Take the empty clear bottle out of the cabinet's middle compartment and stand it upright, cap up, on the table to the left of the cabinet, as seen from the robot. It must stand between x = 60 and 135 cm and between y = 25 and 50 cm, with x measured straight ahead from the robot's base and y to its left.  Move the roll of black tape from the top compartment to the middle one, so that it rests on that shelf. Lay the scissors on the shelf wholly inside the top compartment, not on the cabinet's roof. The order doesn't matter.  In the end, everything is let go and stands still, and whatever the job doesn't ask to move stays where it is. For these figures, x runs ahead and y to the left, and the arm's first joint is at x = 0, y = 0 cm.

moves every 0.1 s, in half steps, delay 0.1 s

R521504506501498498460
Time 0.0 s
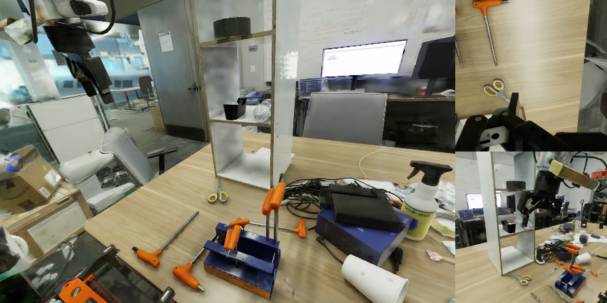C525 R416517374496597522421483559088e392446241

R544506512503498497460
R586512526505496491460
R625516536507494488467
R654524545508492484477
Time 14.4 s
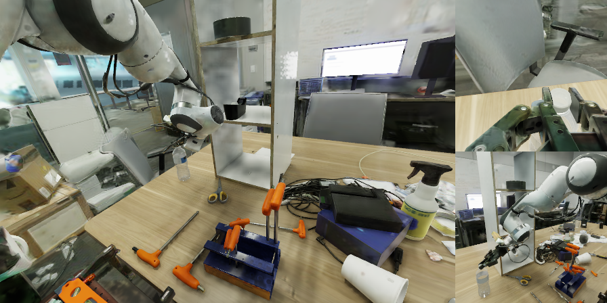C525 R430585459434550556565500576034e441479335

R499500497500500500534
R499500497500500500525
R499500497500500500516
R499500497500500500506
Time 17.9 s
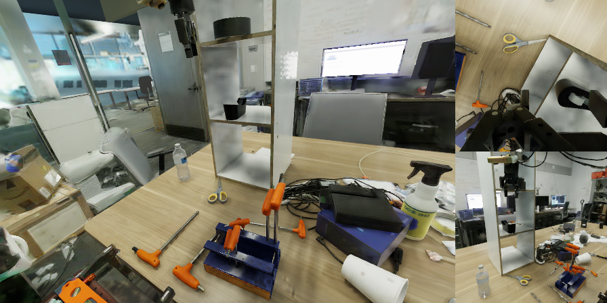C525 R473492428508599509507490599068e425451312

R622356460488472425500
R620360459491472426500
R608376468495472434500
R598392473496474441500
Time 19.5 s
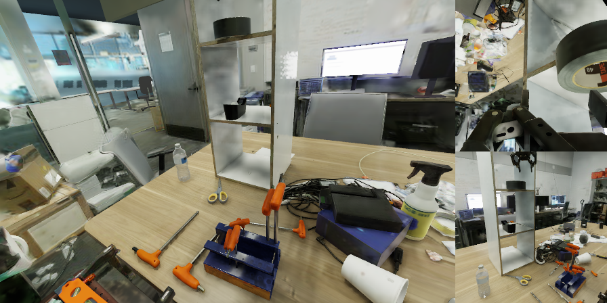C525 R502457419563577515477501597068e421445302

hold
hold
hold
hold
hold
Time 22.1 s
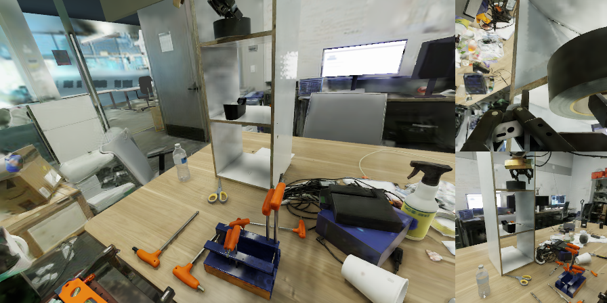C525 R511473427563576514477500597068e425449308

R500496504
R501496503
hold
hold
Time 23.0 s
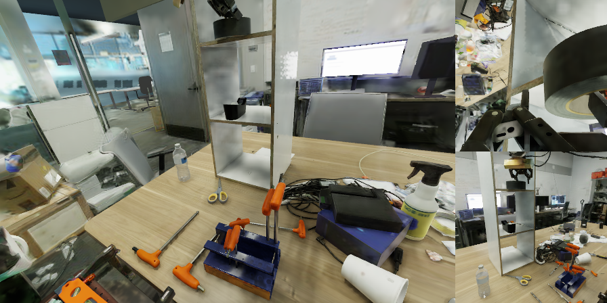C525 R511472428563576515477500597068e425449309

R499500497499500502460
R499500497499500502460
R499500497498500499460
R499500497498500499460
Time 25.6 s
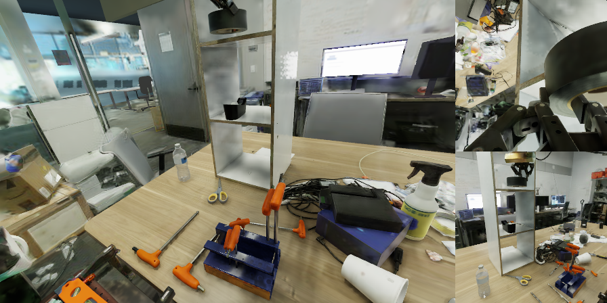C525 R509467424562577514478500598031e424448307

R505502504
R505504504
R505504504
R505504504
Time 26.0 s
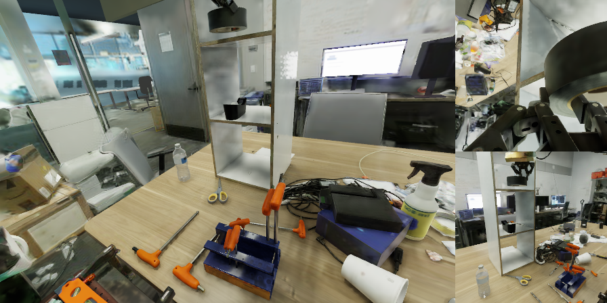C525 R509466424562577514477500597031e424448306

R505504504
R502504505
R501504503
hold
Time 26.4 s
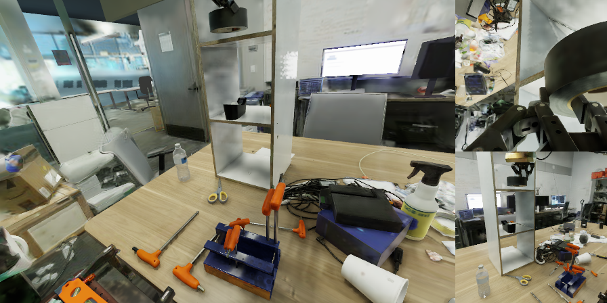C525 R509467424562577515477500597031e424448307

hold
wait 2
R491496478
R480494456
R460492412
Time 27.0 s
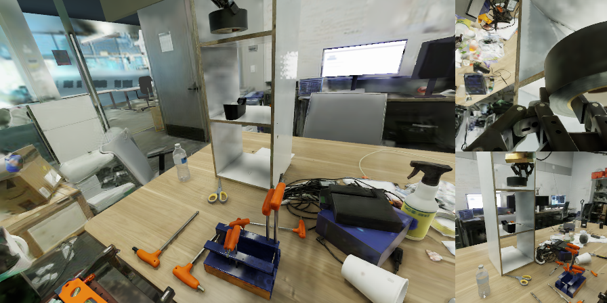C525 R509467424563577515477501597031e423447304

R443488374
R432512344
R427538325
R443594349
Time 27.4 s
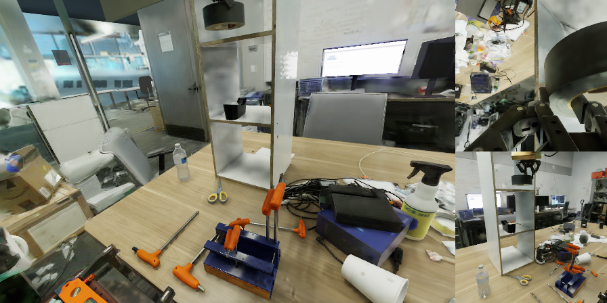C525 R504466408563577514477501597031e419442290

R461640376
R481674414
R500688438502504501490
R514688456
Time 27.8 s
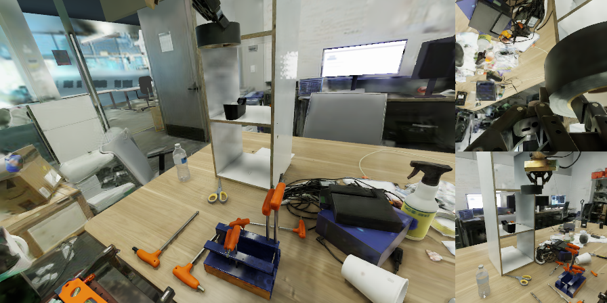C525 R501487394562577514476502597031e415439275

R523678468504504500490
R534666489504504500490
R544658508504506500490
R560642546504506500490
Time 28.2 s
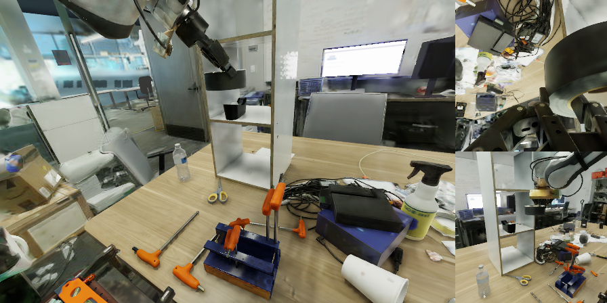C525 R504515391562577514476501597031e417439277

R574628577505506498490
R589604610503506497490
R601582634503506497490
R604556644503506497490
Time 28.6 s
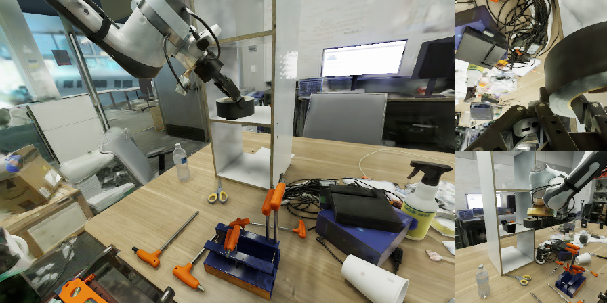C525 R511533399561578514476501597031e422442290

R604540646503506497490
R591528628504508500490
R579518613504506500490
R569510596
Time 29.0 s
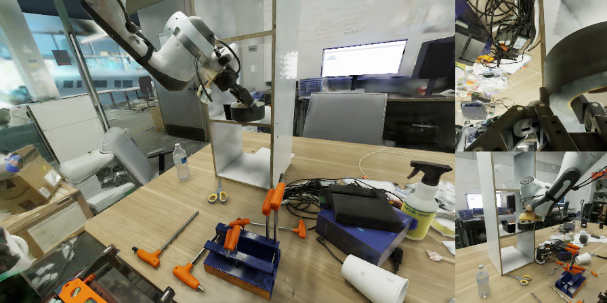C525 R522541416563577514477501597031e430450308

R562506585
R552510571
R547516558499506504490
R535524539499506504490
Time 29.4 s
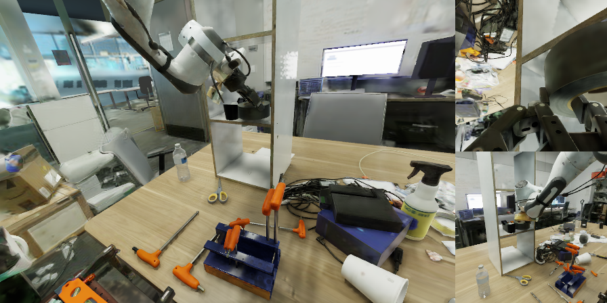C525 R530543429564575516476500597031e435458319

R525526524499506504490
R517518513499506504490
R512508507499506504490
R509500504500508504490
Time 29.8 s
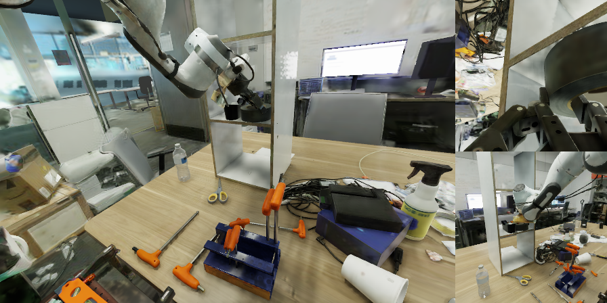C525 R532546431564575516476501597031e437462322

R508500501500508504490
R509500499500508504490
R509500499500508506490
R509500499499506504490
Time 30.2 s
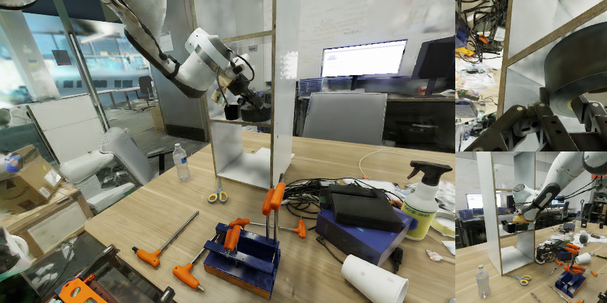C525 R532546432564576515476500597031e437462323

R506498500
hold
hold
hold
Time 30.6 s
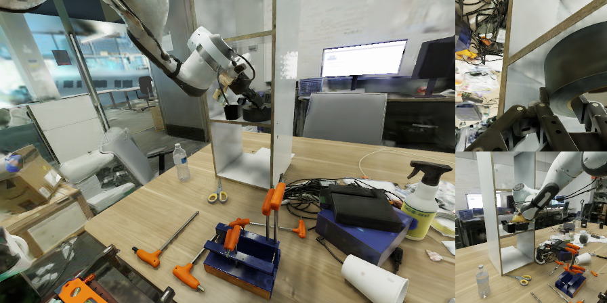C525 R533546432563576514479500598031e438463323

hold
hold
hold
R499500497500500500517
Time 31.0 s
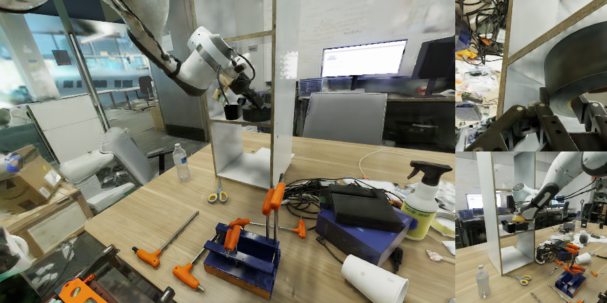C525 R533546432563576513479500598031e438463323

R499500497500500500517
R499500497500500500517
R498502495499500502510
R496508494
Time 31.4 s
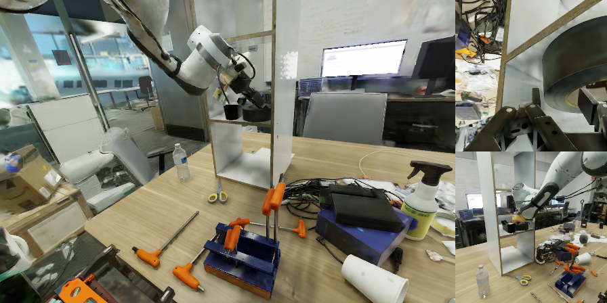C525 R533545432563576514478500598048e438463323

R496510492
R496508494
R496508494
R495508496
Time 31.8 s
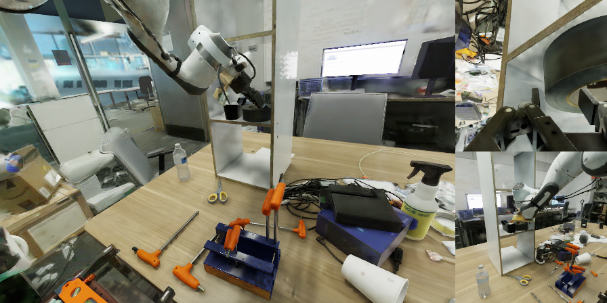C525 R533545432563576514479500598048e438463323

R495506496
R497504497
hold
hold
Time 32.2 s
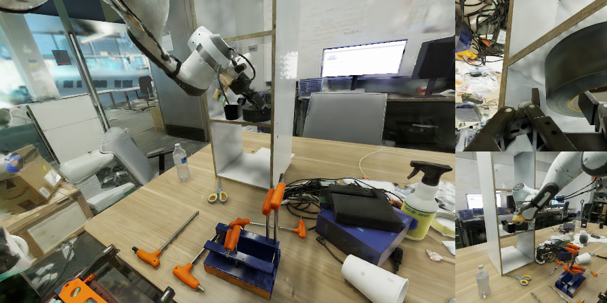C525 R533547432562577513479501598048e438463323

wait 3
R494480500
R490462498
R475448482499496502500
R461442466498494506500
R431456427495482513500
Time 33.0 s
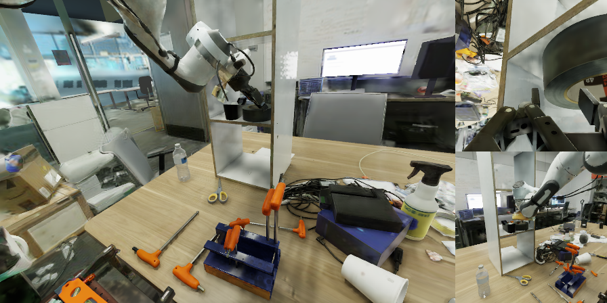C525 R532542432562577514477500597048e437461321

R404470391492474521500
R379506373487460529500
R360532371485448535500
R358572395480438537500
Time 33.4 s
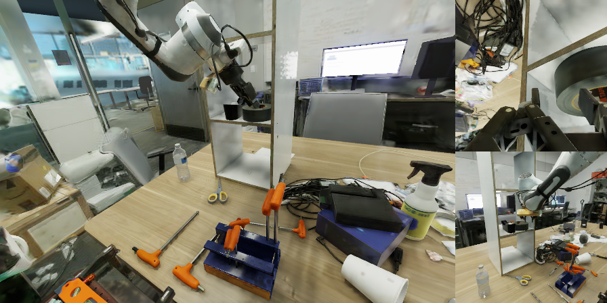C525 R519539420551585517465503594048e433452310

R360602422476430536500
R377628458477426534500
R394644486477426532500
R419654512483424523500
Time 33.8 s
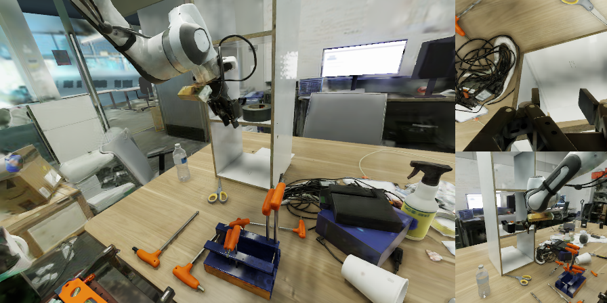C525 R497554408525595516434504575048e429447301

R439664531489422517500
R458672550498420510500
R469678561504420506500
R480676570512420502500
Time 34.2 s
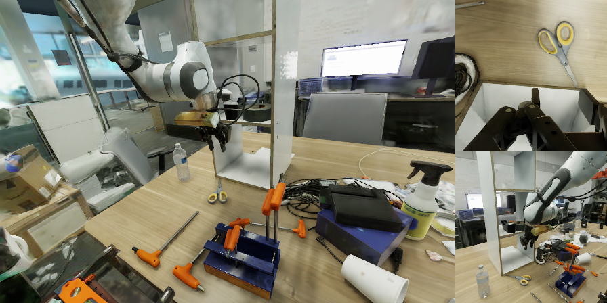C525 R483577409508599515409501542048e435452308

R488672577516422502500
R502652580519432501500
R511634579520440499500
R518602571518456496500
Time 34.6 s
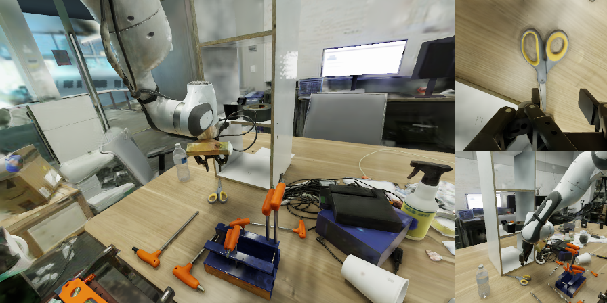C525 R477604415497598521400497499048e448465318

R522578562517466496500
R524546550513480494500
R524524539508490495500
R525512531507498494500
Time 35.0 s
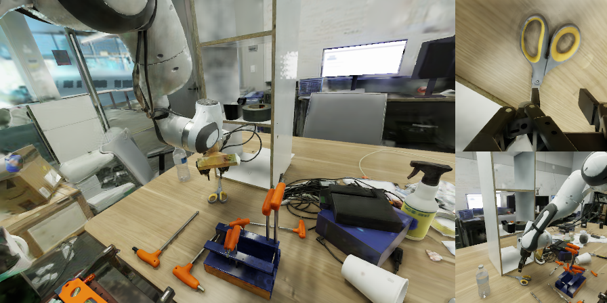C525 R477612420494597524401497485048e454473322

R525506524506500496500
R524506522506500496500
R523508519504500495500
R520510516
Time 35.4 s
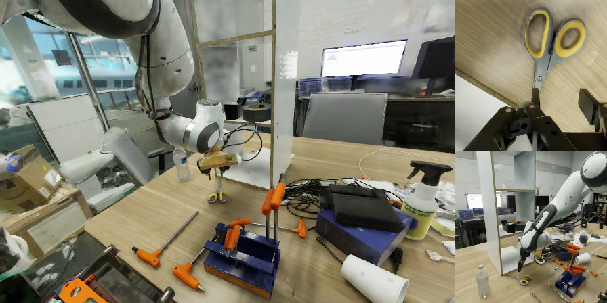C525 R478612421494597525401498484048e455475322

R513510511
R509508505
R506504502
hold
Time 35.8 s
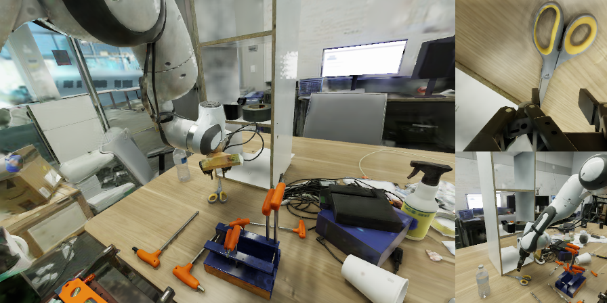C525 R479614423495596527401500483048e456477323

R501496498
R499496497
R497496497
R497496497
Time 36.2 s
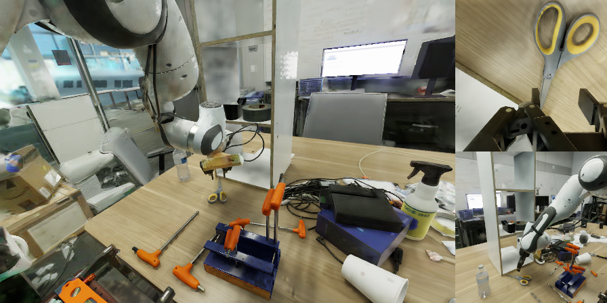C525 R480614424495596527401500484048e457477323

R497496497
R498496495
R498496495
R500496496
R500496496
R500496496
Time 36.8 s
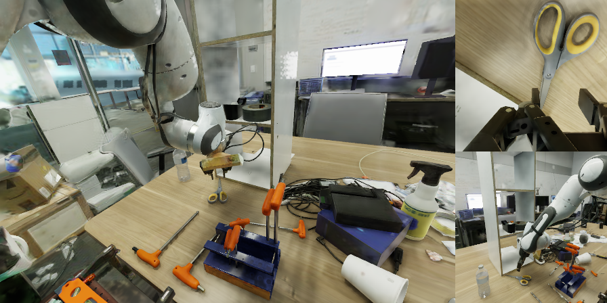C525 R480614424496596527401500484048e456477323

R498498495
R498500495
R496500494
R498500495
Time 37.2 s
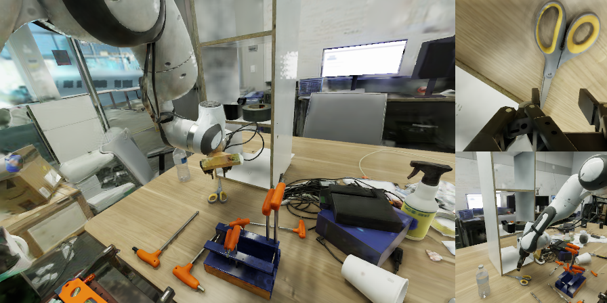C525 R480613424496596527401500484048e456477323

R497500497
hold
hold
hold
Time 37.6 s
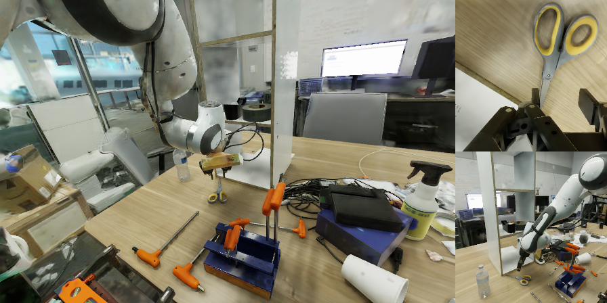C525 R480613423496596527401500484048e456477324

hold
R498522510502504501500
R497546520502508501500
R496574533502510501500
R493598547502512501500
R498600551504510501500
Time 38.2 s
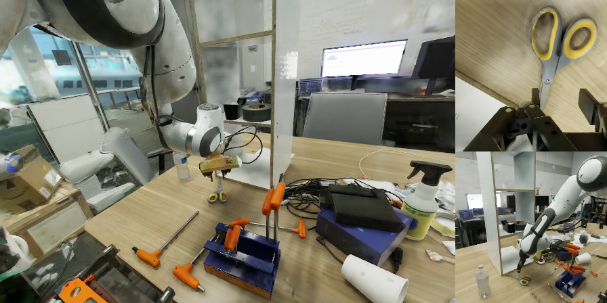C525 R479617423497597526401500487048e455478325

R503596548504508501500
R509580540504506501500
R513566533504504500500
R513546528504504500500
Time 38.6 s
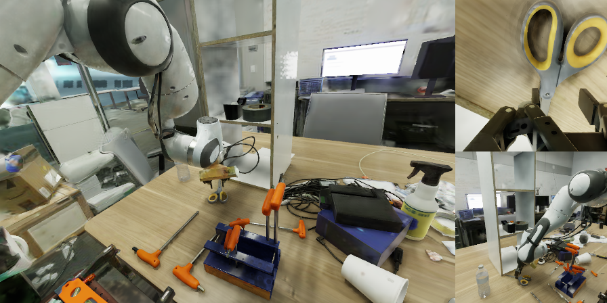C525 R477629426497597525400500491048e455487331

R510530525
R507522522
R507516522
R506516519
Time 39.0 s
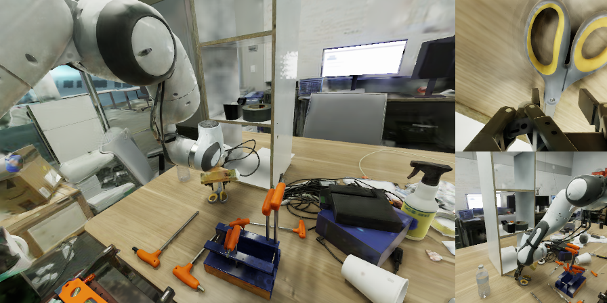C525 R478631427498597525400500491048e455490333

R506518517
R503518514
R502514511
R502508507
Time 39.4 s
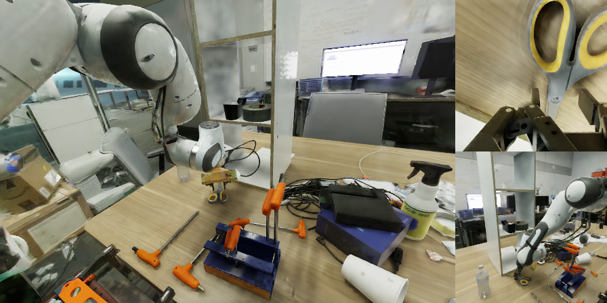C525 R479633428498596526400500492048e455491333

R500502504
hold
R500496500
R499496497
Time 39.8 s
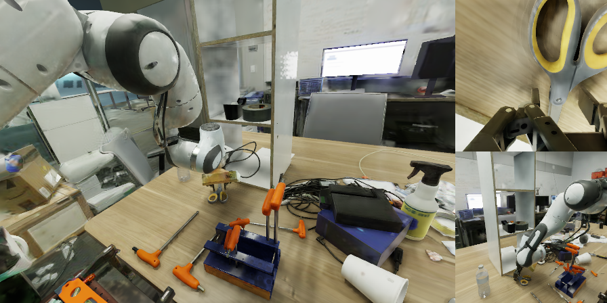C525 R479634430498596527400500492048e456493334

R498496495
R498496495
R498496495
R498496495
R498496495
R498496495
R498496495500498500460
R498496495500498500460
R498496495500498500460
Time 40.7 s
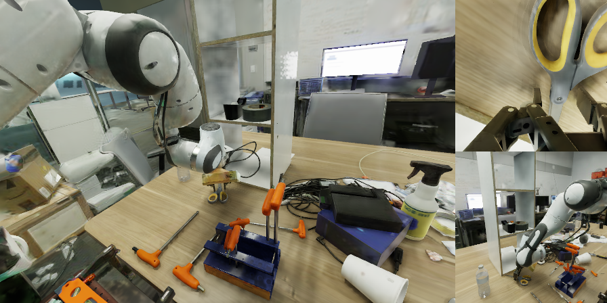C525 R479634430498596527400500492035e456493334

R498496495500498500465
R498498495500498500475
R499500497500500500479
R501500498500500500479
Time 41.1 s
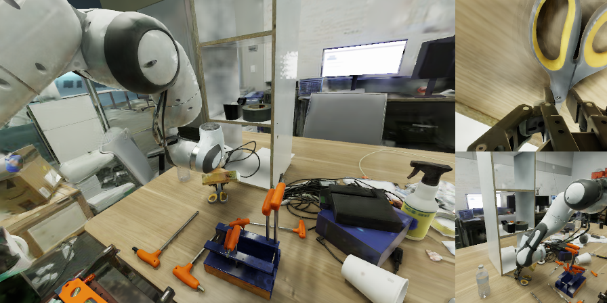C525 R479633429498596527400500492021e455493334

R501500498500500500479
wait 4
R502486501
R502472501
R502462501
R500456500
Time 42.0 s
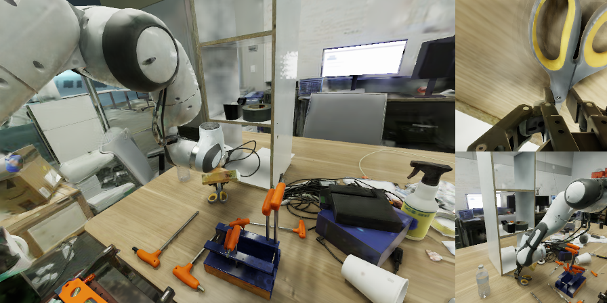C525 R479632429498596527400501492021e455491333

R496466499
R493478497
R491490495
R491498495
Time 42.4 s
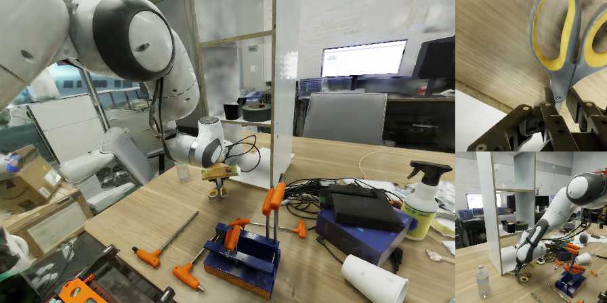C525 R480627430499596528400502491021e455488332

R495500496
hold
hold
hold
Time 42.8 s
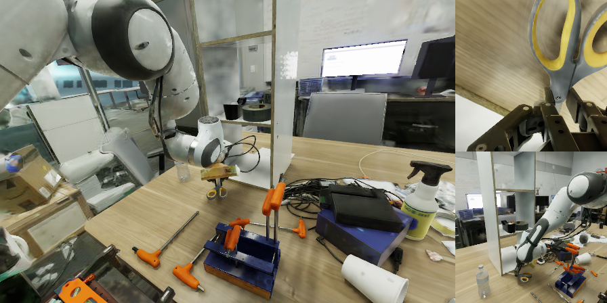C525 R479627429498596527400500491021e455488332

R500500504
R500500504
R500502504
R500502504
R503502503
R503502503
R501478498500504500490
R500456494499508502490
R498410482497516501490
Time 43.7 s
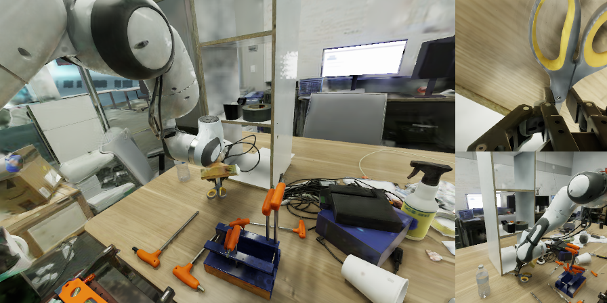C525 R479626429498596527400500492021e454486331

R493370467494520500490
R488338453491524501490
R483318442489528500490
R481310435489530500490
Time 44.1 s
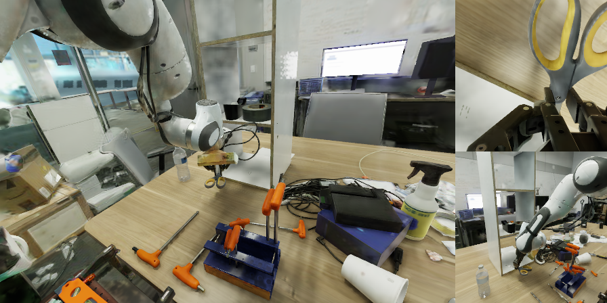C525 R480610428499597526400499501021e450476326

R480312433492530499490
R483316432494530498490
R487320433497530497490
R492324437501528496490
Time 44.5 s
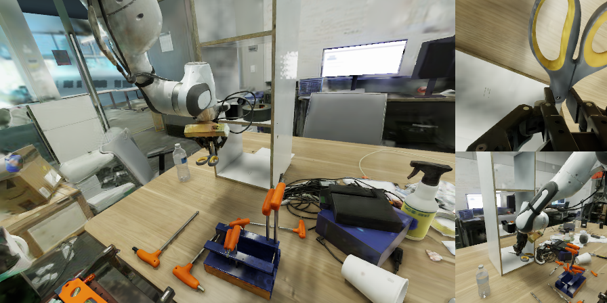C525 R478582423502597523401498515021e440458315

R496324443504526495490
R500324449509524493490
R502324454514524490490
R505324459519522490490
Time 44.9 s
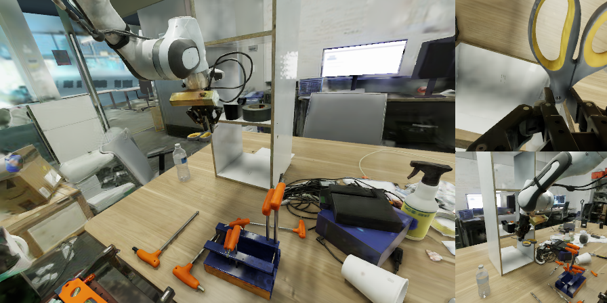C525 R478551417507596526404500527021e428446300

R508326462521522489490
R511326466526520486490
R514326469532518484490
R517326472534518483490
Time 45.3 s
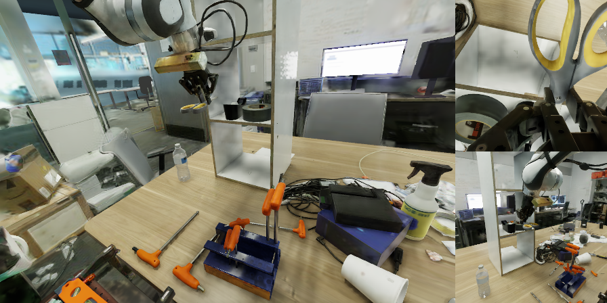C525 R479527415514593535406502535021e418441288

R519326477539516482490
R522326482541516481490
R525326486544516480490
R528326489544516480490
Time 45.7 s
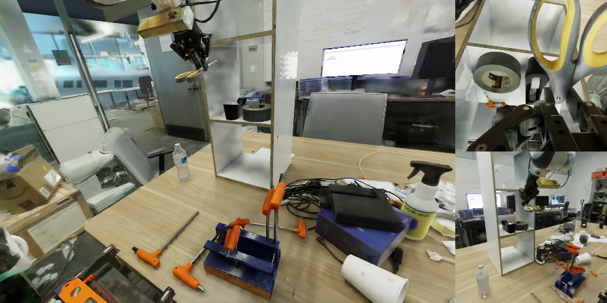C525 R481500412524584549409502542021e409439276

R529326492544516480490
R540328508542514479490
R550330525542514479490
R574350566539512482490
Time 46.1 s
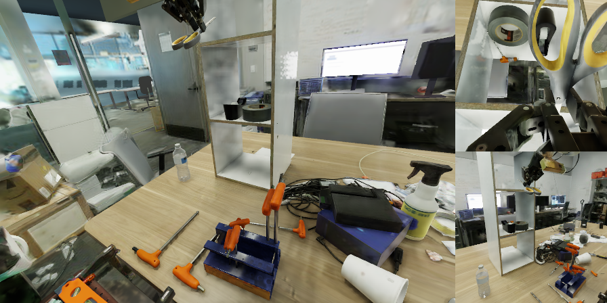C525 R483474411535570562412502548021e403439269

R595372600533512485490
R613420636524508488490
R627458667517506489490
R634490685511504493490
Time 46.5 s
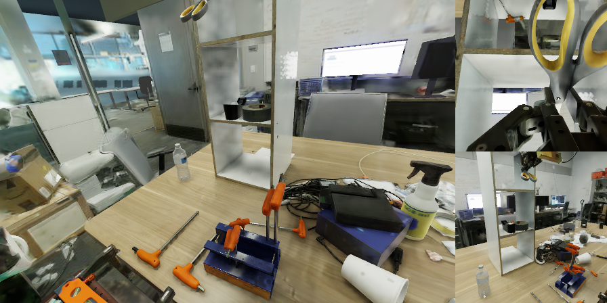C525 R493456422543558569415500552021e410439277

R637504694510502495490
R634510689510502497490
R630510683508502496490
R612520657505502498490
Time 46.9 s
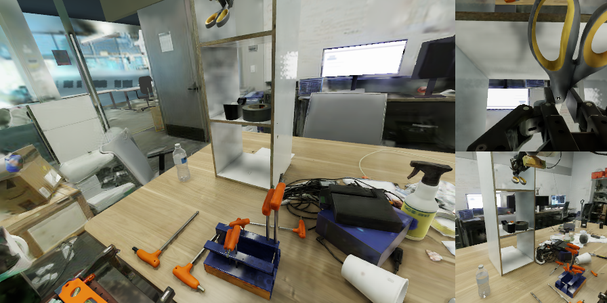C525 R509459444544557570415500553021e427445296

R592528637503500499490
R571536608499502502490
R557540587496502500490
R545542564493502502490
